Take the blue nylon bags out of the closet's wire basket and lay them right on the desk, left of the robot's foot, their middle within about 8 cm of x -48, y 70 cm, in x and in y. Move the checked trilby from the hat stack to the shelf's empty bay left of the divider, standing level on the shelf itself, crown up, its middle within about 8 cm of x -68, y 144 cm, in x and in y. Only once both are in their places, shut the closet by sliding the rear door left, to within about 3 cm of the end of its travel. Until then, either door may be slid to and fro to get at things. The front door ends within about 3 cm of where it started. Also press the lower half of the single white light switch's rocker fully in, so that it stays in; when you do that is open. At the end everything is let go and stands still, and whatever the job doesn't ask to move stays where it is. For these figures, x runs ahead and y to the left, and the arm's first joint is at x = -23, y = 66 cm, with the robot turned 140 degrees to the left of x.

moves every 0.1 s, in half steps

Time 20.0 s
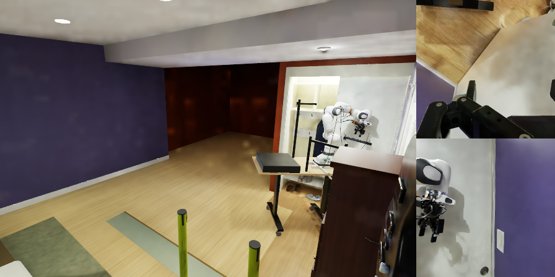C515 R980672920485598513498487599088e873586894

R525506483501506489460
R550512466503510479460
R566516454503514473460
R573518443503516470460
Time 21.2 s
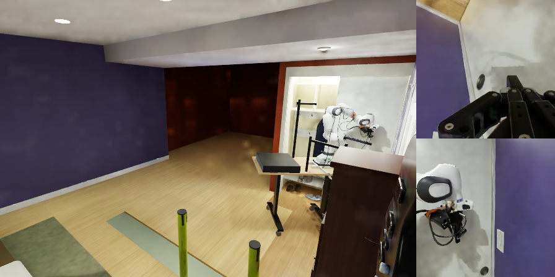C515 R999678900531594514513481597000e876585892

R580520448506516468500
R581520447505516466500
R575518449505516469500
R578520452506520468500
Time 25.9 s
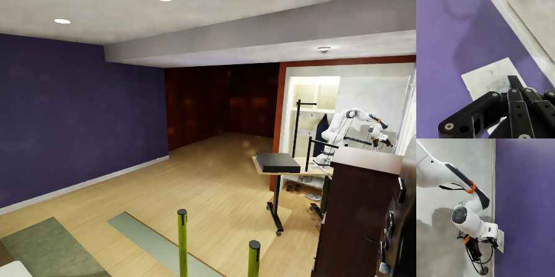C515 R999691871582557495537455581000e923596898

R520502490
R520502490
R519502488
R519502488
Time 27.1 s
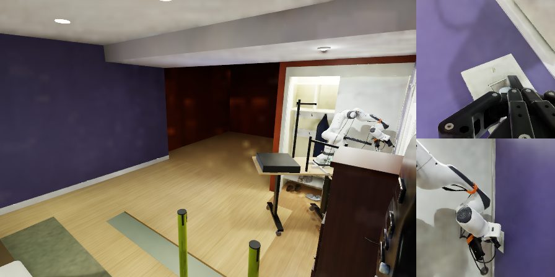C515 R999691870581558495537454581000e925597898

R512498489
R512498489
R512498489
R488498508
R466498525
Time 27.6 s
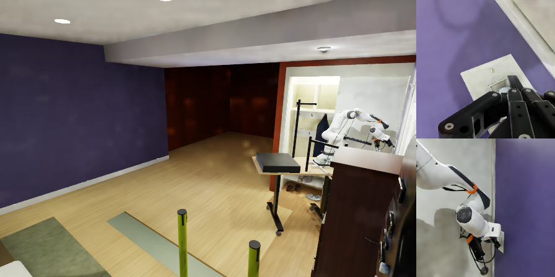C515 R999691870581558495537454580000e925597898

R442494543504500499500
R423490561
R421454565519490497500
R426422561531484496500
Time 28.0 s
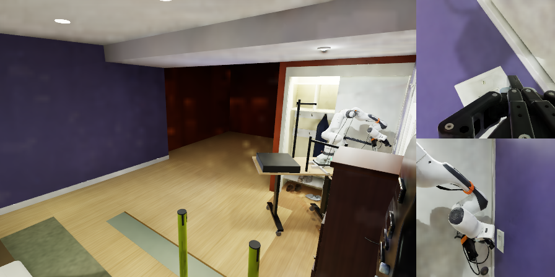C515 R999690876582557498537451579000e920595898

R439424543530486495500
R446410542537484494500
R449404545544480493500
R449398551551476495500
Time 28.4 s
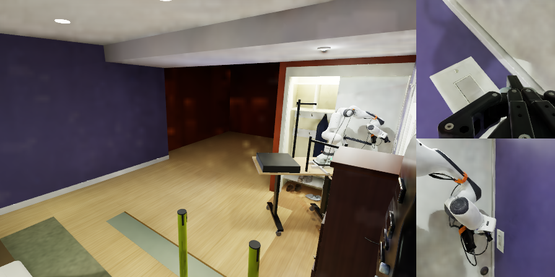C515 R999677881584553513529437572000e909590894

R444394552554476495500
R443394553554476495500
R443394553554476495500
R444394552553474496500
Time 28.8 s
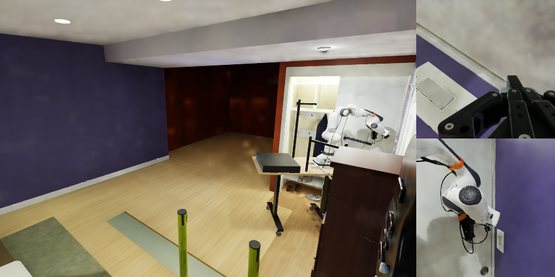C515 R999660887583542535518419555000e899587890

R446396551553474496500
R450398549554476498500
R456402550552476499500
R469414552548478503500
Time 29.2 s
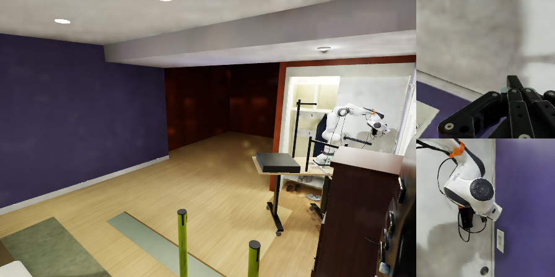C515 R999644893580527554509406534000e892586887

R481424551545482506500
R497432551542484508500
R510434550539486508500
R509454537529490506500
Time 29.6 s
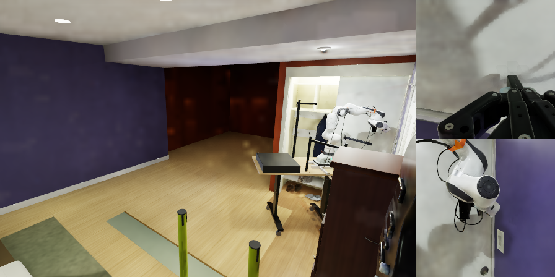C515 R999634899576518563509402518000e891586886

R509476522518494505500
R503492513512496505500
R501498510510498505500
R499498508508498503500
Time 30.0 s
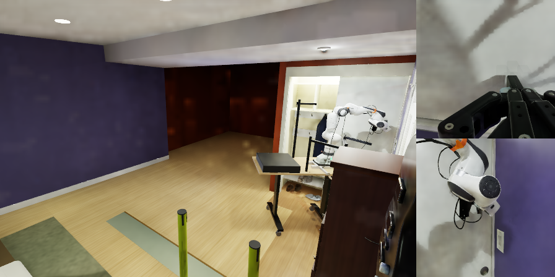C515 R999631900574516565510401512000e893586887

R498498510507498502500
R498498507506498500500
R498498504
hold
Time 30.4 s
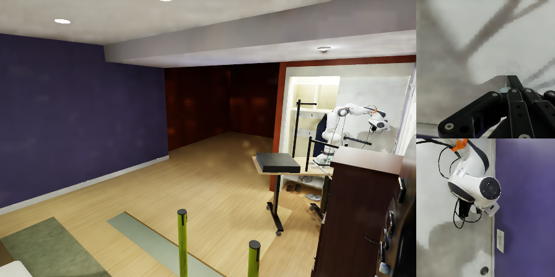C515 R999631901574514566510401510000e893586887

hold
hold
R501500507
R504500510
R505500512
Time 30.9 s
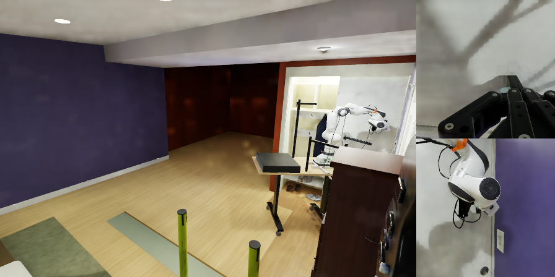C515 R999631902573514567510401509000e893586887

R506502510
R508502509
R508502506
R507500507
